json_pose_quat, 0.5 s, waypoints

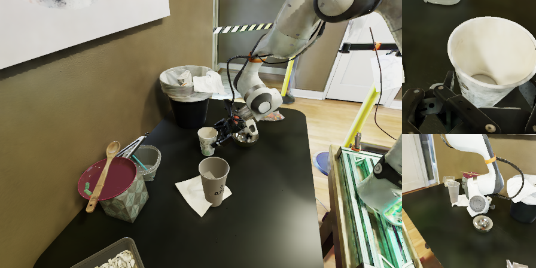R 608 -126 69, 71 41 -57, 50 -87 0, 82. Camera 351 559 652, 33 -73 -60, -92 -39 -3
{"arm": {"position": [0.608, -0.126, 0.069], "rotation": [0.121, -0.856, -0.229, -0.447], "gripper": 0.082}}

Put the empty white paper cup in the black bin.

{"arm": {"position": [0.622, -0.118, 0.091], "rotation": [0.119, -0.857, -0.230, -0.445]}}
